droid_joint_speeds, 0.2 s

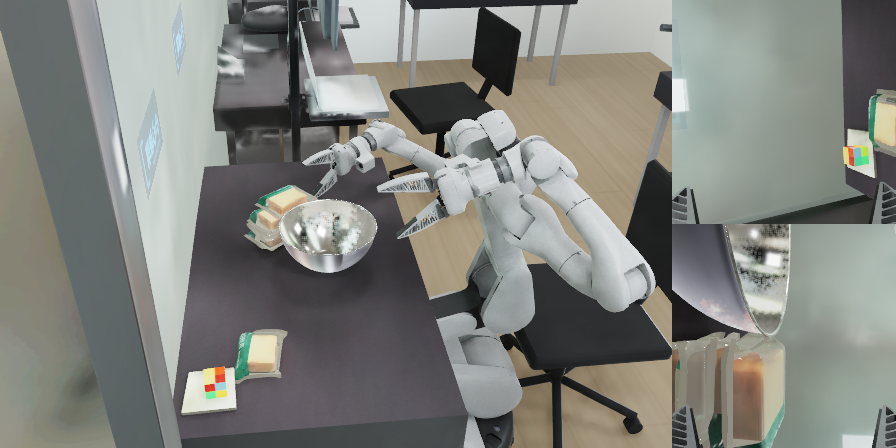R joints -94 -26 48 -121 -13 52 53, 452 -287 157, 79 60 -15, 12 9 99, 119. L joints 136 64 -153 -165 -42 53 -70, 308 282 404, 93 -1 -36, -36 3 -93, 119. Camera 565 1507 1223, -9 -82 -56, -99 11 0

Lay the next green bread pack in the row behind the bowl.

[0.22, 0.09, -0.28, 0.01, -0.33, -0.07, -0.07, 0.00, 0.00, 0.00, 0.00, 0.00, 0.00, 0.00, 0.00, 0.01]
